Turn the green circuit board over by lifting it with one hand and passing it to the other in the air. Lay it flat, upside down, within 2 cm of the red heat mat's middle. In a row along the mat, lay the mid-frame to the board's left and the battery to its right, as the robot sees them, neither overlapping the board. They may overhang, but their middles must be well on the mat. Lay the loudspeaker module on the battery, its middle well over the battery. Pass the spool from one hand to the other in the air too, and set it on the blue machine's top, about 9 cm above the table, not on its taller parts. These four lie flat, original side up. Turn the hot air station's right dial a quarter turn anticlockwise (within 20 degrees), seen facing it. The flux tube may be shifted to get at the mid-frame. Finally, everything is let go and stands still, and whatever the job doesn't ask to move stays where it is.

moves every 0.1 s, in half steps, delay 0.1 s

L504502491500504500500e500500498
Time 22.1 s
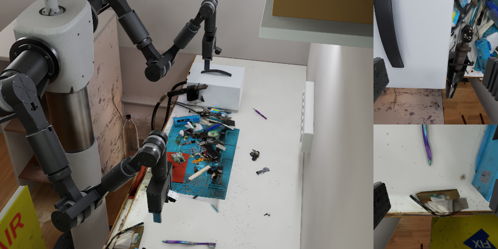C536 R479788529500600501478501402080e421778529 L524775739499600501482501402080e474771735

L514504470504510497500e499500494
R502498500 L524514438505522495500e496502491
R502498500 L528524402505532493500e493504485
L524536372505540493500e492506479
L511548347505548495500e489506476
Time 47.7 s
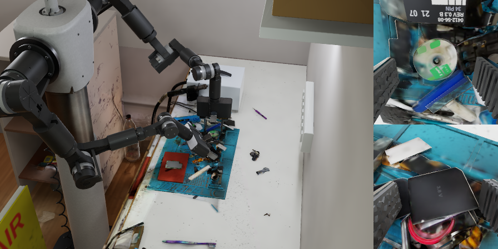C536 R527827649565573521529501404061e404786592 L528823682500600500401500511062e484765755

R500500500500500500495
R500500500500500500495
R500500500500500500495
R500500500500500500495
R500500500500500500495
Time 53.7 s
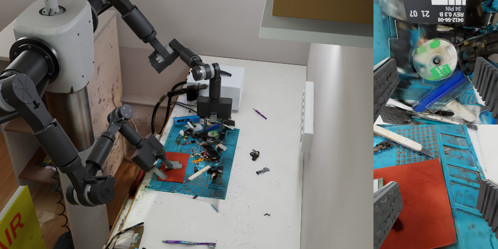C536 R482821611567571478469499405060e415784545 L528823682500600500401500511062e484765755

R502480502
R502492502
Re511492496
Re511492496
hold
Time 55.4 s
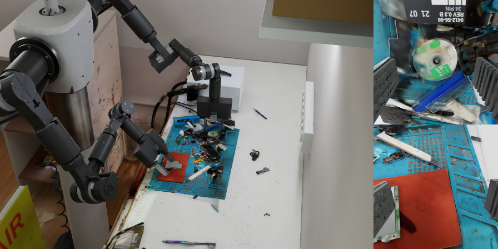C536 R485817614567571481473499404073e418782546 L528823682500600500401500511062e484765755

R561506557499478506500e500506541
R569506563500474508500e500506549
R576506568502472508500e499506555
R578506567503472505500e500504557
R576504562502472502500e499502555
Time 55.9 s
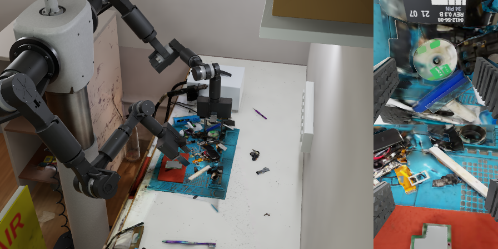C536 R503818630566575497498497400073e418783557 L528823682500600500401500511062e484765755

R574504558502474502500e500500557
R568504551504476501500e499498555
R563504548506478499500e498498549
R551506538504482497500e497498544
R541504530504486497500e498498537
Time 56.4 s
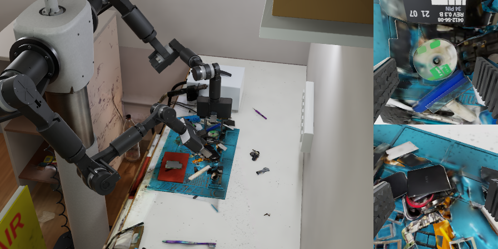C536 R522819644566574514523499403073e418783570 L528823682500600500401500511062e484765755

R529504520504490497500e499498527
R517504511e499498516
R505502503e500498508
hold
hold
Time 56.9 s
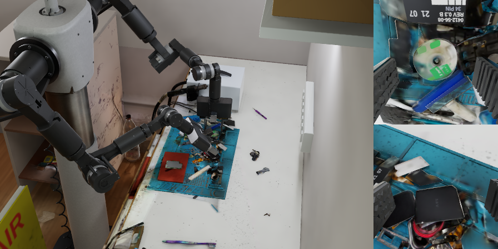C536 R527819648566573520529500404073e418783574 L528823682500600500401500511062e484765755

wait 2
R498512502500490500500e503500485
R495532505500472500500e507502458
R495536495498472500500e508500451
R499520488498490500500e505500474
R501506494
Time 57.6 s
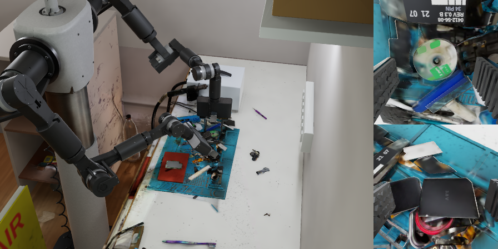C536 R526824649562573530543501410073e418783569 L528823682500600500401500511062e484765755

hold
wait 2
R502508498e500500502
R505520497500504500500e497502507
R504522497e496502509
R500512500e497502505
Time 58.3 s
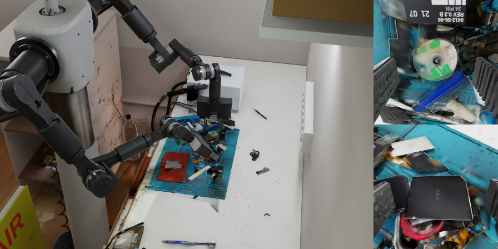C536 R527827648562573528542500409073e418783569 L528823682500600500401500511062e484765755

hold
hold
hold
hold
R500502500500502500495
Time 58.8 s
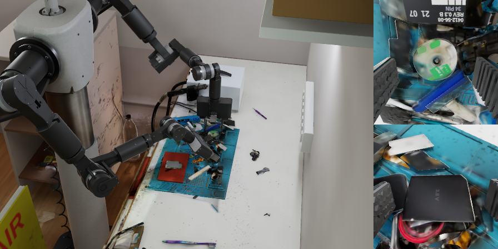C536 R527827648562573528541500409073e418783569 L528823682500600500401500511062e484765755

R500502500500502500495
R500502500500500500490
R500502500500500500490
R500502498500500500490
R500500500500500500490
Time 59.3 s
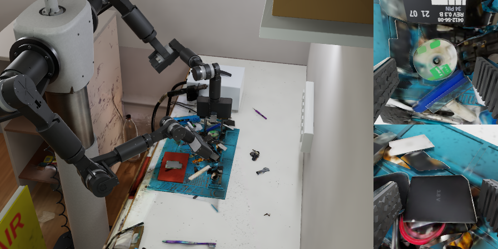C536 R527828648563573528541500409060e418784569 L528823682500600500401500511062e484765755

R500500500500500500490
R500500500500500500490
R500500500500500500490
R500500500500500500495
R500488500500500500495
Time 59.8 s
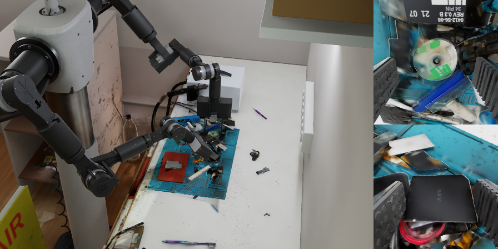C536 R527828648563573528541500409053e418784569 L528823682500600500401500511062e484765755

R500476500500500500495
R502478500500500500505
R502476500
R500472500
R502470500
